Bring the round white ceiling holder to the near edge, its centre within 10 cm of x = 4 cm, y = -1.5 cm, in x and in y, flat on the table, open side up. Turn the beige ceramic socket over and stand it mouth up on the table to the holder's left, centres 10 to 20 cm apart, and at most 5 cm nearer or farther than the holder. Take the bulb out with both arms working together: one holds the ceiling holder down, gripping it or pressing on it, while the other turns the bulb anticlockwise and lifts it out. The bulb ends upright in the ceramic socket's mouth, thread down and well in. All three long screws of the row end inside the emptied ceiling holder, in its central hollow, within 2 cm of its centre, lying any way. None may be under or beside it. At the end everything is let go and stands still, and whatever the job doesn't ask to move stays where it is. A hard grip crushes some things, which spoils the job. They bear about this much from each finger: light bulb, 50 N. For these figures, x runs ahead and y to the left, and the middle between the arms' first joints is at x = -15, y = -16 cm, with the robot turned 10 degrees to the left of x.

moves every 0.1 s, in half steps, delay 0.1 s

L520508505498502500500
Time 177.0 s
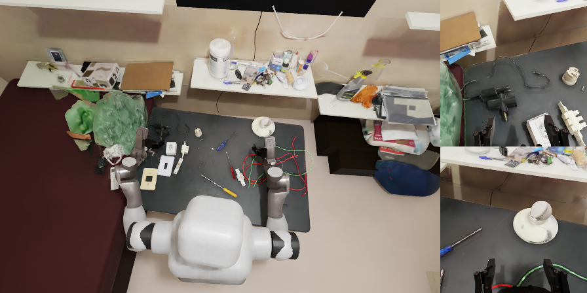C568 R559772360493556583600498509070e568769233 L420771370528555579594502465071e411767244

L539514507496504500500
L559520512494506502500
L567522514494508502500
L569522514494508500500
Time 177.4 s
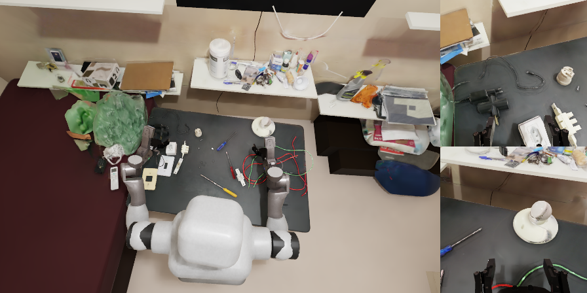C568 R559772360493556583600498509070e568769233 L428775372530557576593502462071e412767246

L567524514494506500496
L569524516494508502500
L569522516494508502500
L567522516494508500500
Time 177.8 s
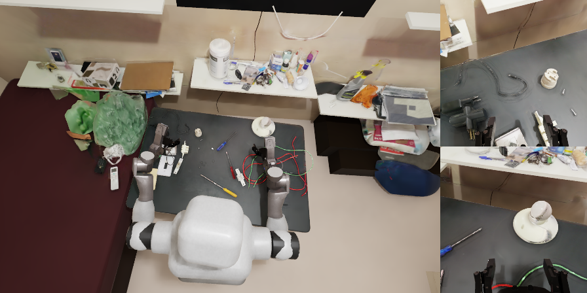C568 R559772360493556583600498509070e568769233 L441780374533561572591502458068e416768251

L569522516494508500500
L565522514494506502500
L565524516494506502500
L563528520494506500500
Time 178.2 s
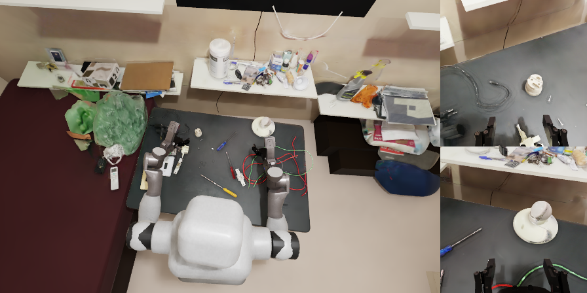C568 R559772360493556583600498509070e568769233 L454784377535564568589501454068e420769257

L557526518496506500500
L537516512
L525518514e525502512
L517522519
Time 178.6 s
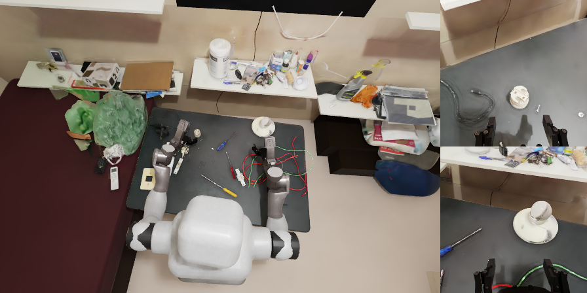C568 R559772360493556583600498509070e568769233 L463789380536566566587500451068e425769261

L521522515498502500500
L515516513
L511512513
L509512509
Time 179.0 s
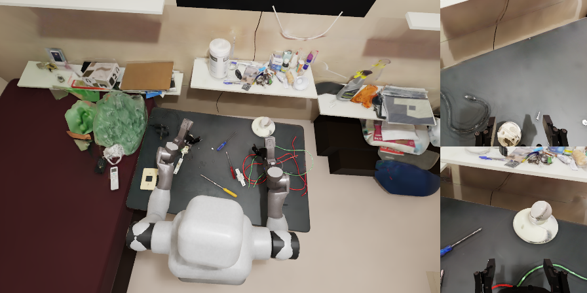C568 R559772360493556583600498509070e568769233 L466793383537567565587500450068e428769263

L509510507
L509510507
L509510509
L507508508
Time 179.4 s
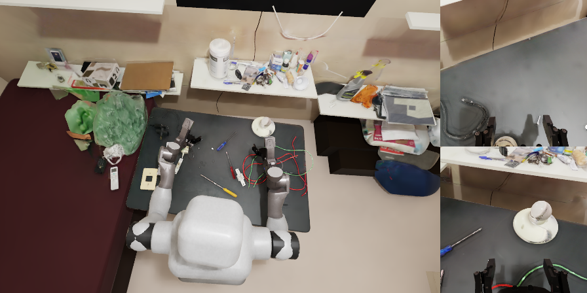C568 R559772360493556583600498509070e568769233 L468795385537567565587500450068e429769264

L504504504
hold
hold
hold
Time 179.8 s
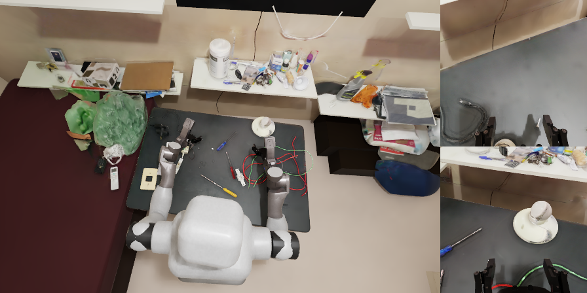C568 R559772360493556583600498509070e568769233 L469796386537567565587500450068e429769264

L483486481498504500500
L465474460498508500500
L462476464
L460490471500508500500
L462498470500512500500
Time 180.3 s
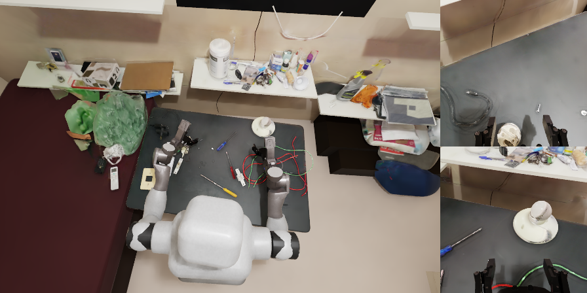C568 R559772360493556583600498509070e568769233 L464792380540567563584500446068e423769262

L456502475500508502500
L468502478500506500500
L475500484500506500500
L481506489500506500500
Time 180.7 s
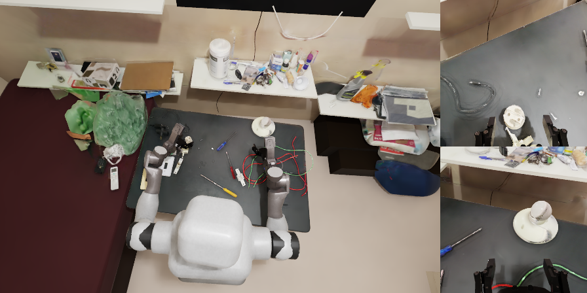C568 R559772360493556583600498509070e568769233 L457792375544567560581500441068e415768258

L488512495500506500500
L490516497
L488516497498504500500
L490514497498506500500
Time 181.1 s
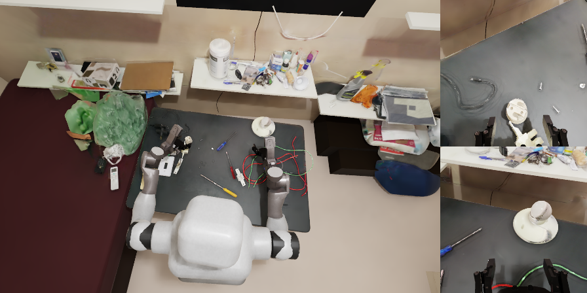C568 R559772360493556583600498509070e568769233 L455794374546567559579500438068e412767257

L488514497
L492508499500502500500
L498504498
hold
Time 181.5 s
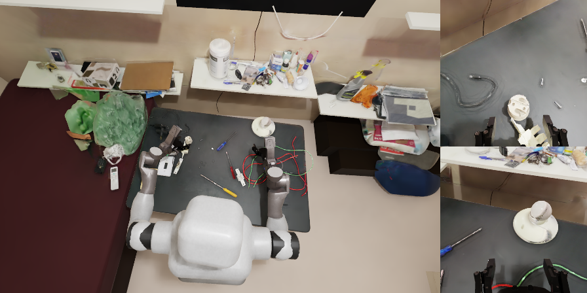C568 R559772360493556583600498509070e568769233 L454796374547567557577500436068e411766257

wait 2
L507514508500500500494
L513522515500500500494
L515520513
L513514513500500500495
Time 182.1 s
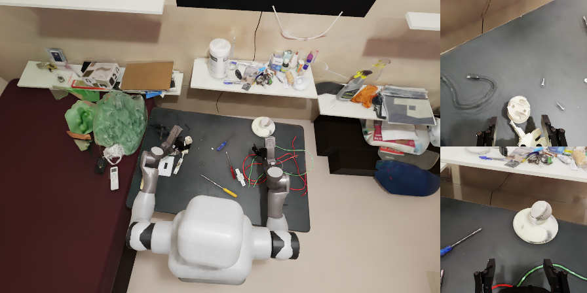C568 R559772360493556583600498509070e568769233 L455799376547567557577500436063e412767258

L511514513
L509512513
L509510511
L507506508
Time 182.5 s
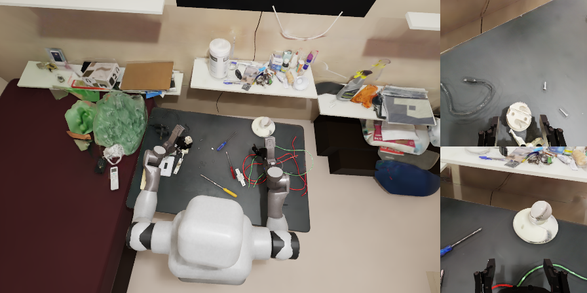C568 R559772360493556583600498509070e568769233 L457802378547567557577500436059e414767260

L507506508
L507508510
L509508509
L506504506500500500460
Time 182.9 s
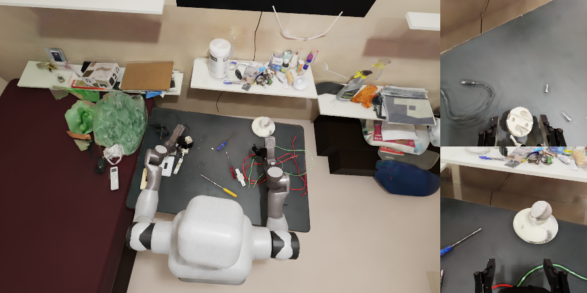C568 R559772360493556583600498509070e568769233 L458803379547567557577500436059e415767261

L502500502500500500460
L500500502500500500460
L500500502500500500465
L500498500500500500466
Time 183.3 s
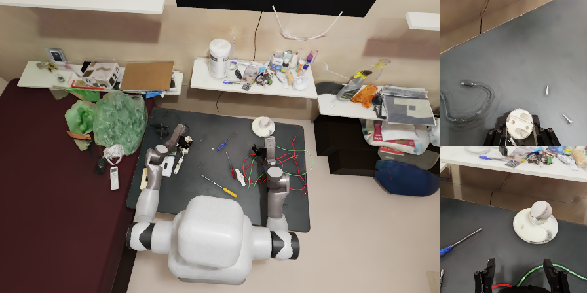C568 R559772360493556583600498509070e568769233 L458804380547567557577500436035e415767261

L500500500500500500466
L500500500
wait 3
R492496499504496502500 L506478504
R486492497508490505500 L510454505
R477490491512484507500 L520432503497502490490
R477488489514484507500 L524426496493500480490
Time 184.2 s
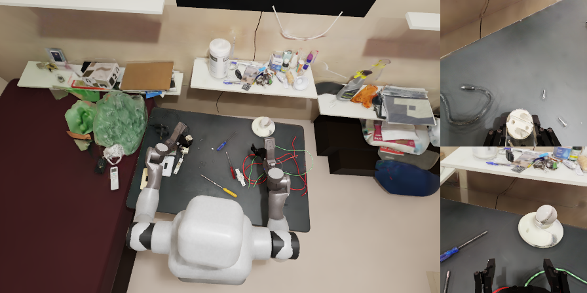C568 R556771360487551585599500515070e569768230 L460799380548567556577497436035e415767263

R481494489510486505500 L516440497495500482490
R477492489512484507500 L518450493493500478490
R469486490519480511500 L523454482486498469490
R469490486519478511500 L525452482484498465490
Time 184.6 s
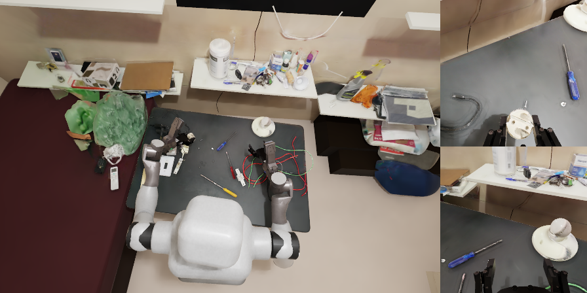C568 R551767359474539588596504527070e572767224 L464788377559563551575481437035e416766266

R469492486517478509500 L523456482486498465490
R469490486517478509500 L521458483486498467490
R469488486519478511500 L521460481484498465490
R471490488519478511500 L523458480484498465490
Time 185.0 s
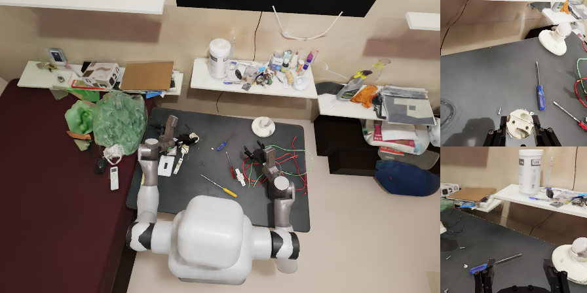C568 R543763356456523587590506544070e575765220 L470779373573552545568456441035e419767266

R469490488517478511500 L523460480484498465490
R469488490519478511500 L523460480484500465490
R467486490519478511500 L521462481484498467490
R467486490519478511500 L518470475480498467490e437486484
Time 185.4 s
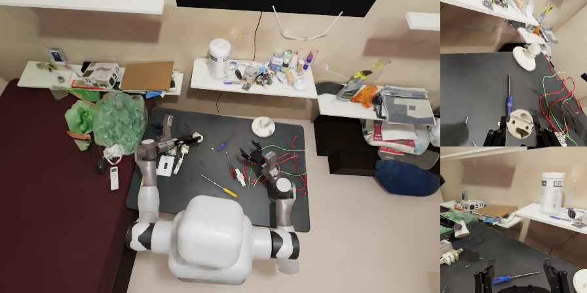C568 R536759353441507580581505559070e576764220 L475769370584536541554434447035e420767265

R465484492519478511500 L522468470478500465490e461492483
R467484492519478511500 L522468472480500465490
R467482492521478511500 L521470477482500469490
R465484492521478511495 L521466479482498467490e505506480
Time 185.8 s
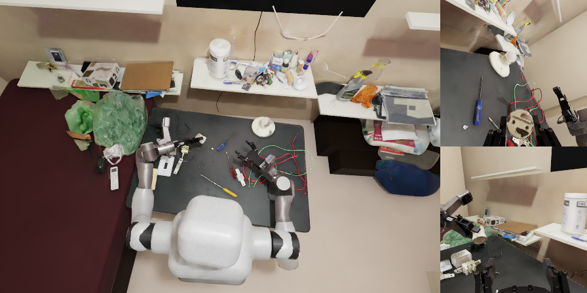C568 R529755351428491569569501572070e576765224 L480762364591519537535416458035e414766262

R465484492519478511495 L521468481484498467490
R465480492519478513500 L523468478484500467490
R465480492521478513500 L523462478484500465490e521510477
R466482494521478511500 L521462479484498467490e514508473
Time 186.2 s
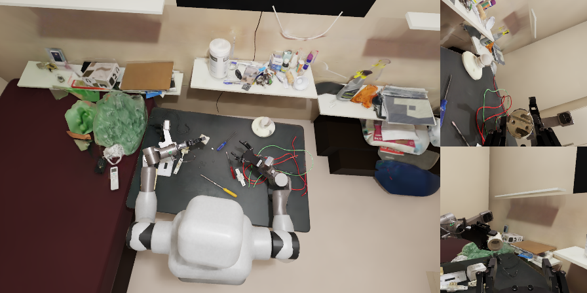C568 R522752348420475554557495582066e575767232 L484754360593501536512406469035e417768258

R466480494521478511500 L523466478482498467490
R464478494521478511500 L525466476482500467490
R462478495519478511500e510494559 L525464478484500465490e496502470
R458476499517482509500e516492555 L523462478484498467490e482498469
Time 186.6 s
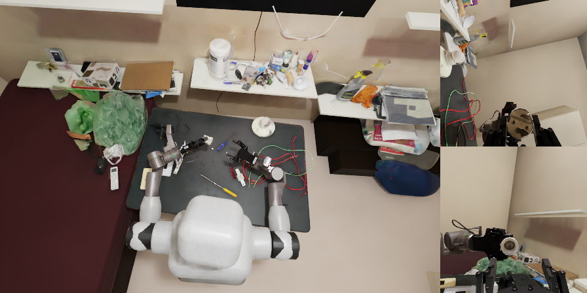C568 R514747346415461536544486589066e572768242 L489746356591482538488402481035e422770252

R454478499514484505500 L526470472482500469490
R448474505508488505494 L523476476486502475490
R451472511504494504494e502494534 L515482485491500481490e487496485
R466480508e518490523 L508488493495500490490e472494494
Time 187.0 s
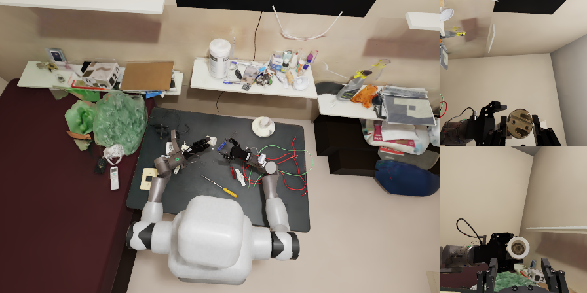C568 R505742346414455524536481591063e572767251 L493739352585467541468406492035e421770247

R474488504 L505498492
R474486506
R472484506
R478486503 Le476494504
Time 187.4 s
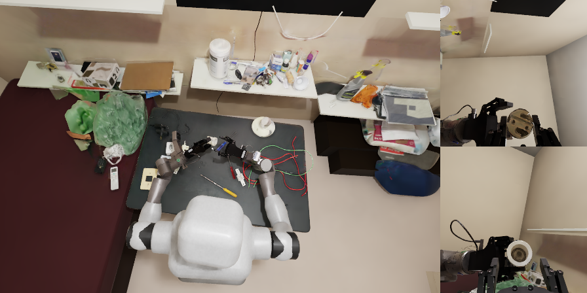C568 R500740348414455524535480592061e574766254 L494739351585466541466406493035e418769246

R484488503e511494511 Le472492504
R486490503e513494511
R486492501
R486490503
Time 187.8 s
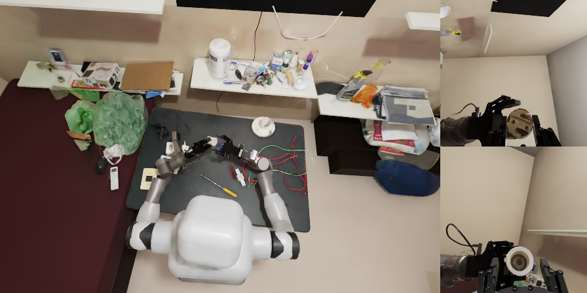C568 R496738349414455524535481592061e574766256 L494739351585466541466406493035e415768247

R486490503
R488492503 Le476492506
R494496500500500500460 Le478492503
R498498500500500500460
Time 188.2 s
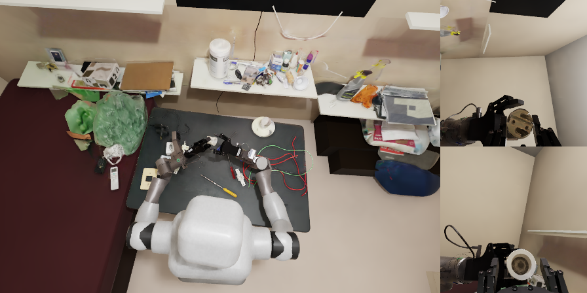C568 R494737349414455523535480592054e573766257 L494738351584466541465406493035e414768247

R498500500500500500460
R498500500500500500461
R498500498500500500461
R498500498500500500461
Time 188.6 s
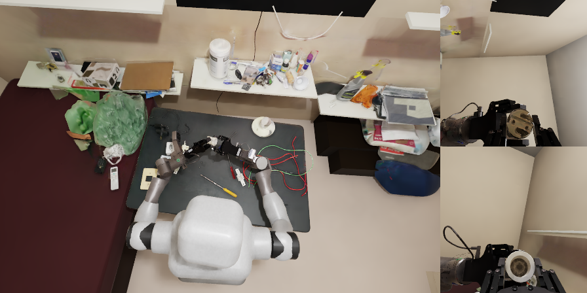C568 R494737349414455524535480591041e573766257 L494738351585466541466406493035e413768247

hold
hold
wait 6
L500500500500500500525
L500500500500500500525
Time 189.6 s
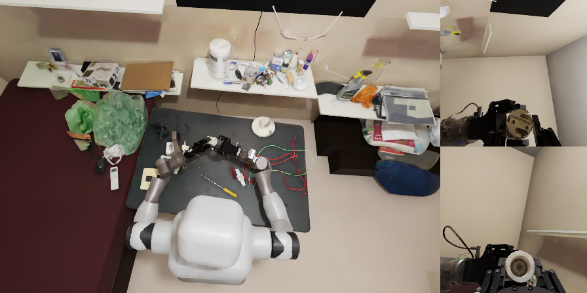C568 R494737349414455524536480591041e573766256 L494738351584466541466406493036e413768247

L500500500500500500521
R504500502 L498502502500500500506
R504500502
hold
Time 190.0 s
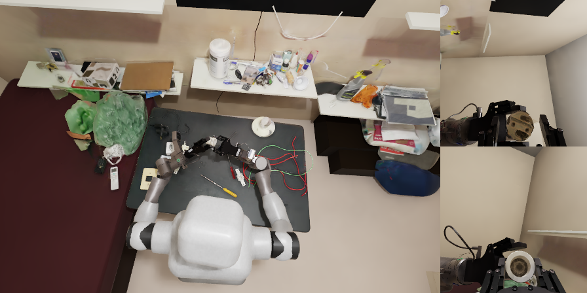C568 R494737349414455523535480592041e573766256 L494738351584466541465406493059e412767247

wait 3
L479508489
L461516481
L444526478504498504500
L438526476509496507500
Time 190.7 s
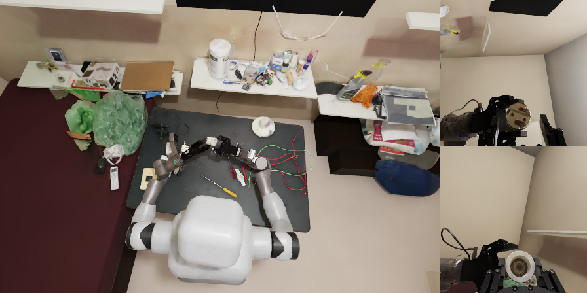C568 R494737349414455524535480591041e573766256 L489740349584465540465407492059e410766245

L436524478509496507500e448472473
R488510493497500492490 L449518487519494513500e447472489
R477520485493502486490 L460516497527494520500
R462532474487502479490 L468506502529494518500
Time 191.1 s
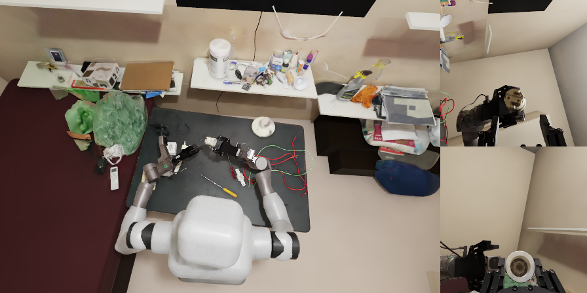C568 R493738349413458525535481592041e574766255 L478744345586467539473406479059e402762241

R452542465484502473490 L474502508527492518500
R464530470489502479490 L484500507519494513500e475484510
R464530470489502481490 L484498507521496511500e473484512
R456540469486504475490 L484502505525496516500
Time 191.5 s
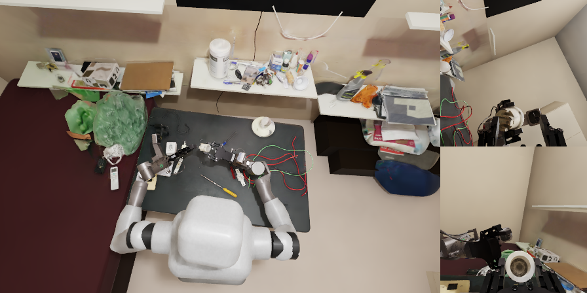C568 R485745344408476530534484593041e577766250 L473744346588470537485409461059e398760242

R464528468489502481490 L486500505519496513500
R464526468489502481490 L486498505519496513500
R456538469486504475490 L482500507525494514500
R462526470489500481490 L484498507519496511500
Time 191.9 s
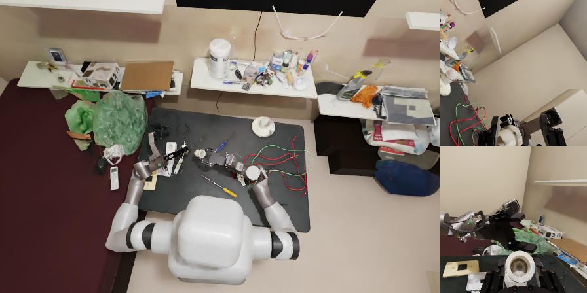C568 R477753339406495535535487593041e579766246 L470744347590473535495415447059e394758243

R464526470489502481490 L484500507519496513500
R458538471486504475490 L482500507525494516500
R462524470489500483490 L484498507519496513500
R460522471489502481490 L484500505521496513505
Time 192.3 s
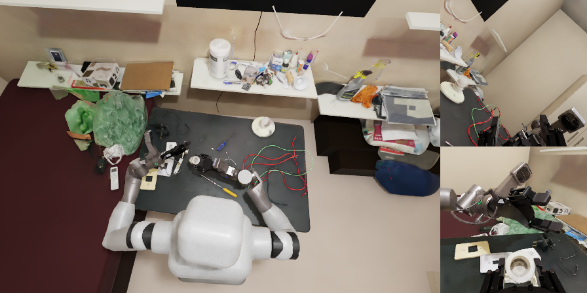C568 R470761333408514536535491593041e579766245 L467744348591476534505425435059e391756245

R456532471488504473490 L482500507527494514505
R460518471491500483490 L486500507519496511500
R460518475491502483490 L484498505519496513500
R456534473486504475490 L480498507525494516500
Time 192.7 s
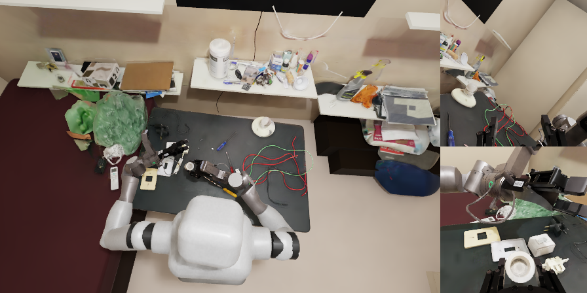C568 R463768328413533536536494593041e575767247 L464744349592479533513436424063e389754246

R460518473491500483490 L484498505519496511500
R460518475491502483490 L486500505519496511500
R456532473486504475490 L482500507525494516500
R456520473491500483490 L484498507521496513500
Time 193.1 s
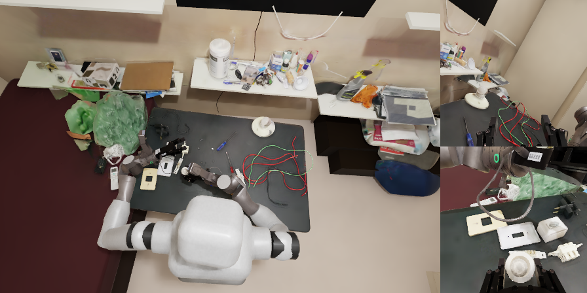C568 R456776322421550534538498592041e567768251 L461744350593483533522451415063e388753246

R461524481493502482490 L484498505519496511500
R462544476488504477490 L484500507523494515500
R460536475489502483490 L484500505521496513500
R469542482493502486490 L484500505521496513500
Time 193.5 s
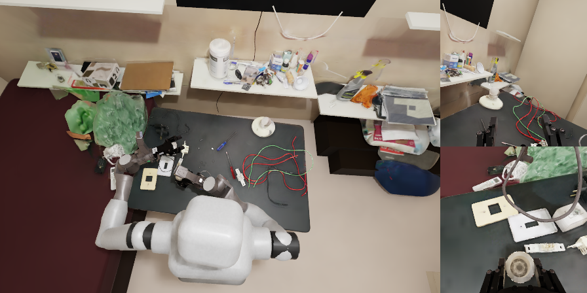C568 R448783317430564531540500592041e557769255 L458744351593487534528468410063e386751246

R473558486493502486490 L480502507527494516500
R481544487495500490490 L484500505519496513500
R492544495 L484500505521494513500
R498550500 L482500507527494516500
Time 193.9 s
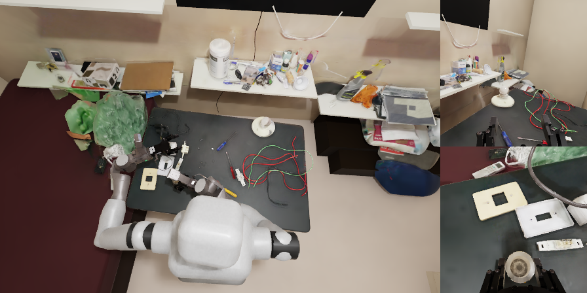C568 R444792315435570529540500592041e552769255 L455744352593490535534485407063e385750247

R502546498 L486500505517496511500e484482501
R502534498e510500503 L484500505519496513505e482480499
R498530500e510498505 L480504505527494518505
R502522502 L477502510531492518500
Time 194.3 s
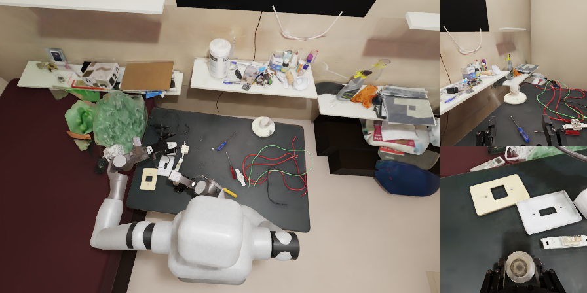C568 R444800314435570528540501591041e553770254 L452744353593494537537505407066e383748246

R502508502 L475500510531492518500
R504508500500500498520 L477500510529492518500
R504508500500500498520 L480500507523494515500e490488499
R504508500500500498517 L484498507519496513500e488488499
